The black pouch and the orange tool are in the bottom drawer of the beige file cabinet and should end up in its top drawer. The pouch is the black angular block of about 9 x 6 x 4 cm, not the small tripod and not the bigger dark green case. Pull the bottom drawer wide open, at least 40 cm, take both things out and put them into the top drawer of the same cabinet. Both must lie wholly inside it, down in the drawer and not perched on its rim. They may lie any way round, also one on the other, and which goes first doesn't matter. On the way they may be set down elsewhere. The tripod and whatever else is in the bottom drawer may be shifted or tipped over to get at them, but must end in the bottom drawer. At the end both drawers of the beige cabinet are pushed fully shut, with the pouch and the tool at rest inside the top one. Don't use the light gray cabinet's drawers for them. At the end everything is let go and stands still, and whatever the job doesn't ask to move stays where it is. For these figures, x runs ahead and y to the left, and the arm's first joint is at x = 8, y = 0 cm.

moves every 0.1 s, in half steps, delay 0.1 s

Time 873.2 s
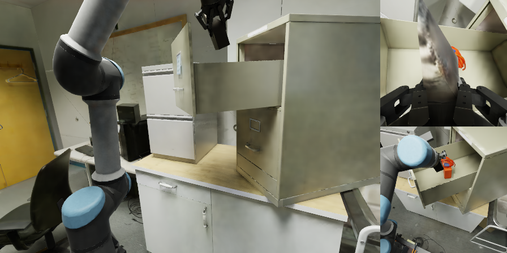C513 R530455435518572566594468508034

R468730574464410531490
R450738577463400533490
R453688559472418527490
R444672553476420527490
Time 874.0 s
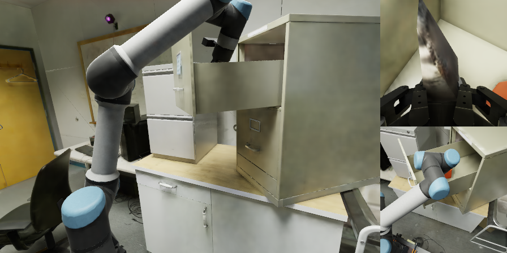C513 R522500450464584540571496571034

R486526507497486507490
R492514503499494504490
R496508500
R497506501
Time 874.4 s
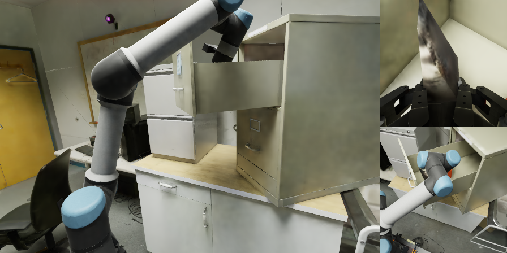C513 R520504451459584536565500576034

R498504499
hold
hold
hold
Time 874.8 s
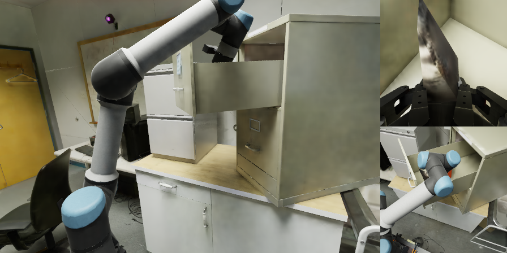C513 R520505451458584535564500576034

R500500500
R500502500
R500504500
R500504500
R500504500
R500504500
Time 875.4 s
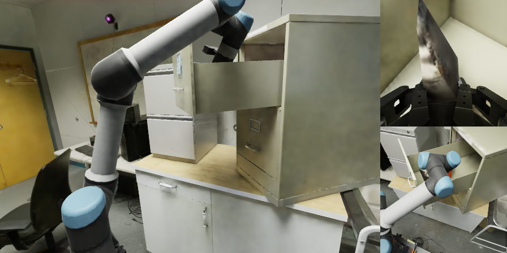C513 R520506451457583535564501576034

R500504500
R498504499
R498504499
R498504499
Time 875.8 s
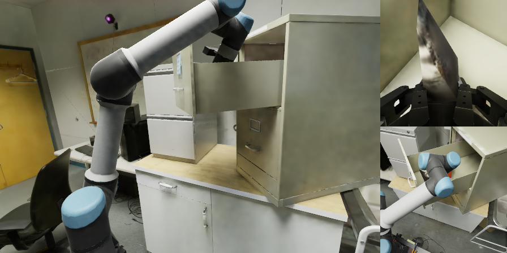C513 R520507451457583535564501576034

R500504500
R500504500
R500504500
R500506500
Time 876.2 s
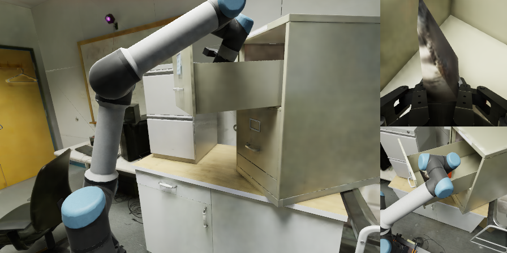C513 R520508451457583535564501576035

R500506500
R500504500
R500500500
R500500500
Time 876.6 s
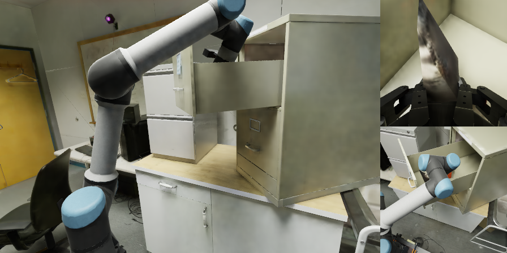C513 R520509451458583535564501576035

R500498500
hold
R500496500500500500529
R500496500500500500529
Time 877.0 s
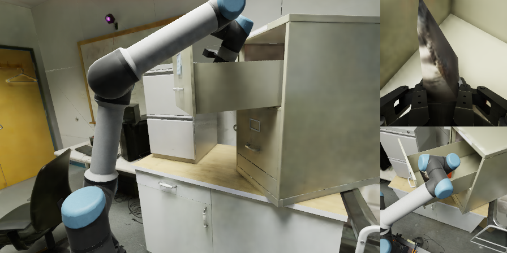C513 R520509451458583535564501576035

R500496500500500500529
R500498500500500500529
R512476492499504497526
R521456485499508493512
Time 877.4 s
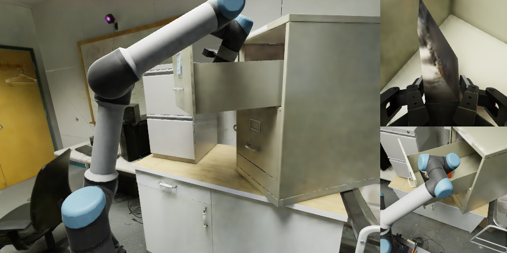C513 R519508451458583535565501576058

R533424477497518486500
R540402469496528477500
R543388468495538470500
R543380468494546465500
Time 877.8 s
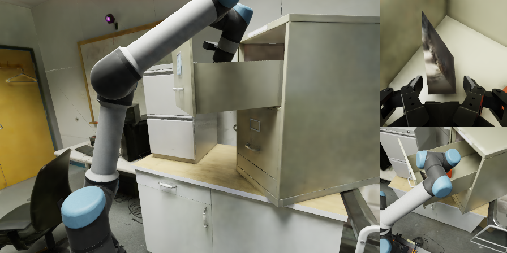C513 R523500449464586537569498572064

R539380473495552464500
R533380477495554464500
R528384483497558464500
R522386487499558465500
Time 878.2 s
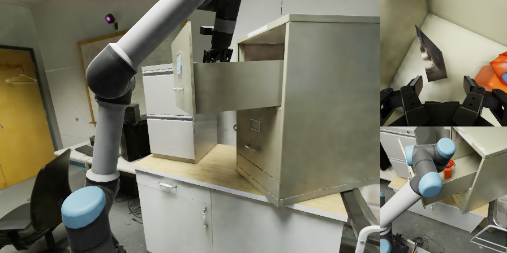C513 R527487446485591540581489557064

R517390494500560468500
R513392499504562469500
R508396507507562473500
R503400514510562476500
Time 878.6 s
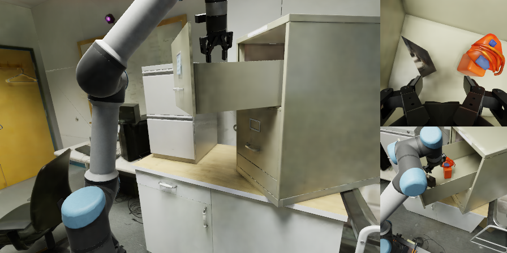C513 R530474445507591540591478536064

R495406524513562479500
R489412532517564483500
R480418539522562487489
R473422545525562491489
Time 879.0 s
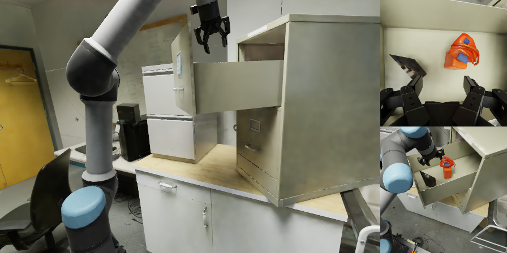C513 R530463448525588540594468510064

R462424552530560495482
R452426554534558496482
R438426557538554498483
R428424557542552497485
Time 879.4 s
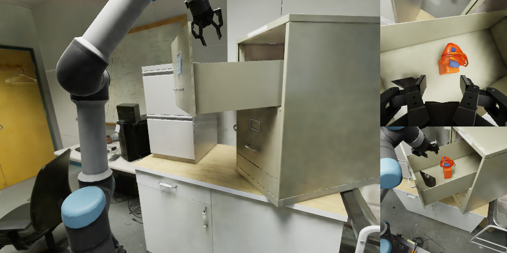C513 R526454454538582542592466482051

R407418553545550496483
R395412548547548495485
R374404540549544491483
R361398530550540488485
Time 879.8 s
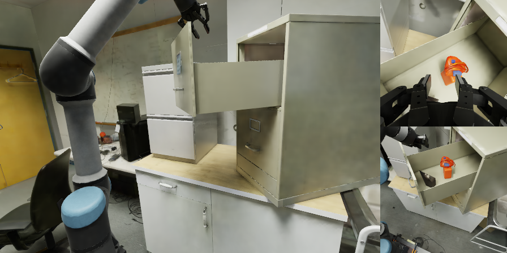C513 R517444460549574546585470457036

R349392517547534484483
R382416509536524486485
R379414501533520483490
R376412493529518481484
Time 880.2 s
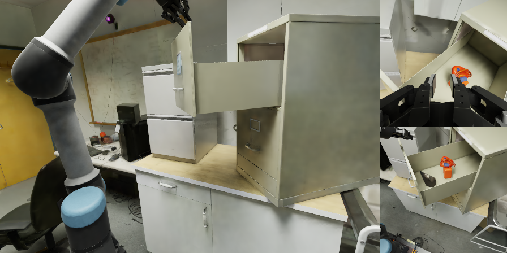C513 R500432463560562551576475440021

R363404486530518478491
R354396478529516475485
R385418480521512480485
R383416475519510480491
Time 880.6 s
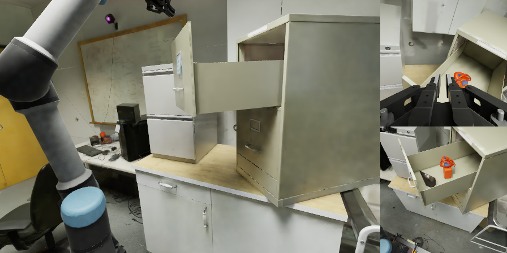C513 R485421463568550553570477432009

R392422474516510481491
R392422469515508478500
R417438475513506484500
R443456481509504488500
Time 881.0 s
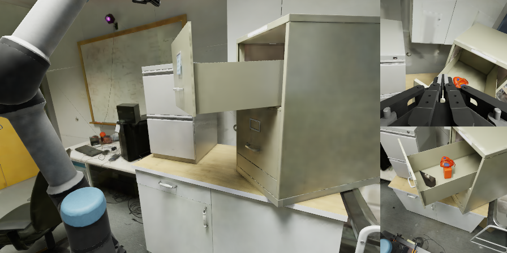C513 R472412460574541553565476428001

R467474487507502494500
R482486491
R490492494
R493494495
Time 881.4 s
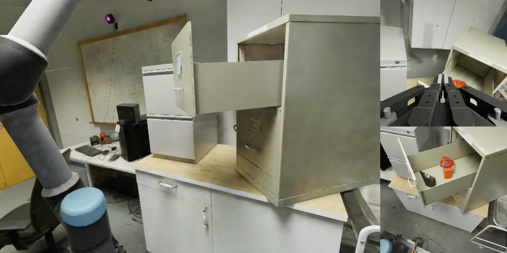C513 R467409458576537553563476426001

R497496497
hold
hold
hold
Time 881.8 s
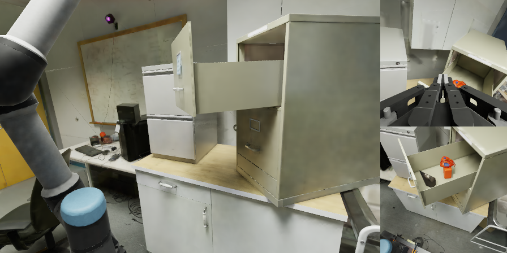C513 R466408458576536554563476426001

R505510504
R514538514502504505499
R526578526506508511499
R539626537510512519499
R545672544514516525499
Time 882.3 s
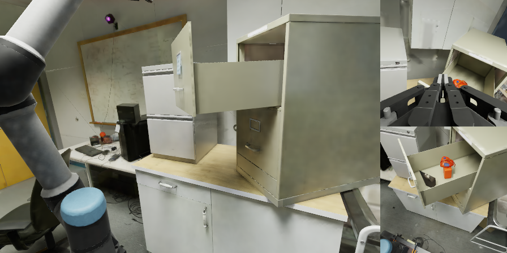C513 R467412459576537553562478425001

R547712545515518527499
R545736539516520530499
R537740530516520530499
R529722520513518527499
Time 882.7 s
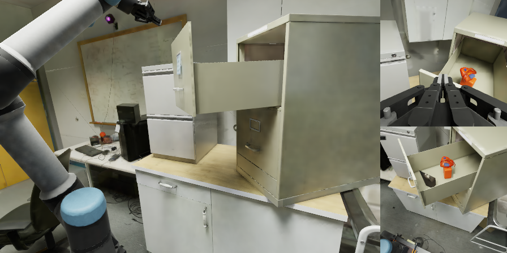C513 R473434464576542550559490420001

R521678513512514520499
R513622505507510514499
R508574501503506508499
R504540500
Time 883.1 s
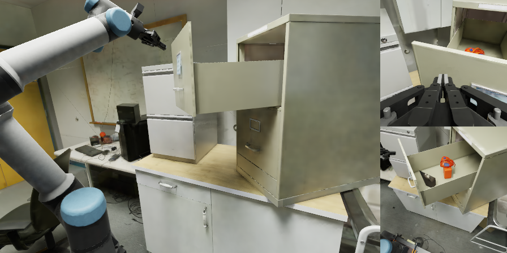C513 R475456466575546548554499416001

R504520500
R504510500
R504506500
R503504499
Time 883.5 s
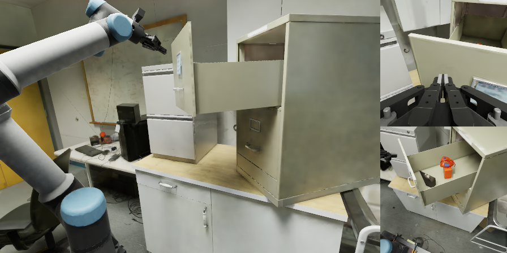C513 R476459466575547548554500416001

hold
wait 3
R507500503
R516500504
R523500507
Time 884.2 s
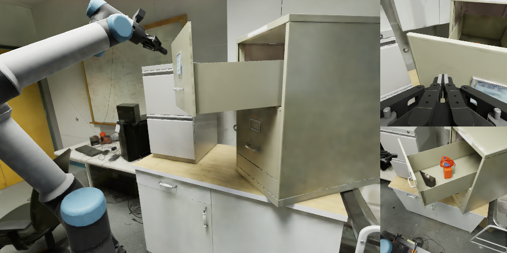C513 R476460466575547547553500415001

R529500509
R530498510
R530496510
R532496511
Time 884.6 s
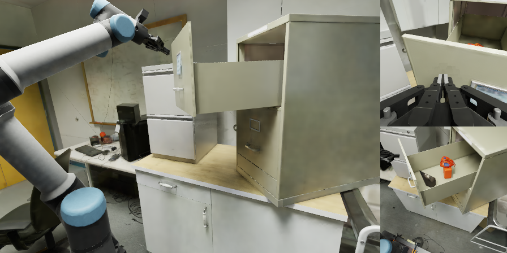C513 R479460467575547547553500415001

R532496511
R532496511
R532496511
R532496511
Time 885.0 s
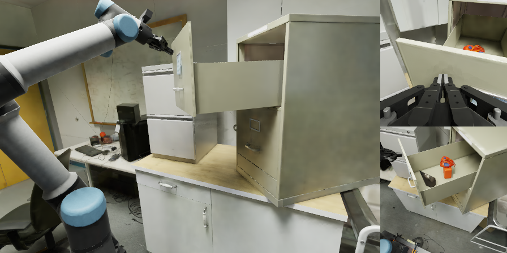C513 R483460468575547547553500415001

R532496511
R532496511
R532496511
R534496512
